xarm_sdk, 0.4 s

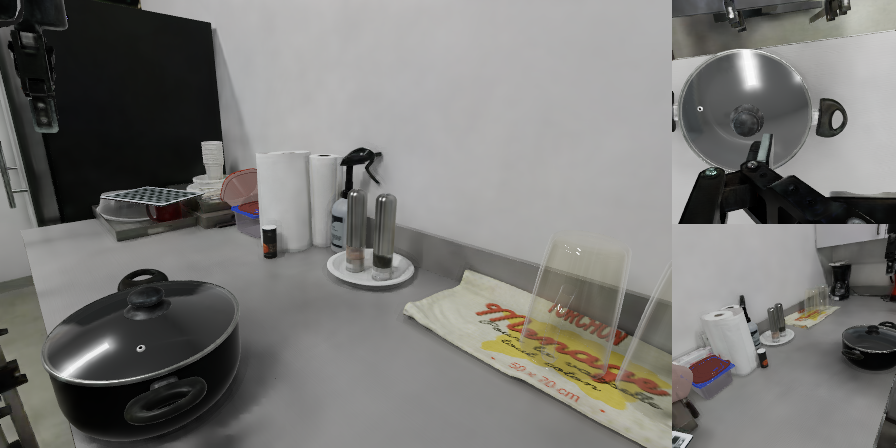R 323 -31 379, -2 12 -99, 14 98 11, 88. Camera 269 -611 402, 66 68 -31, 72 -69 2
arm.set_servo_cartesian([322.6, -31.4, 378.6, 173.4, -2.1, 172.2])
arm.set_gripper_position(850)

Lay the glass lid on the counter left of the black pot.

arm.set_servo_cartesian([354.9, -79.7, 325.2, 177.1, -0.8, 172.6])
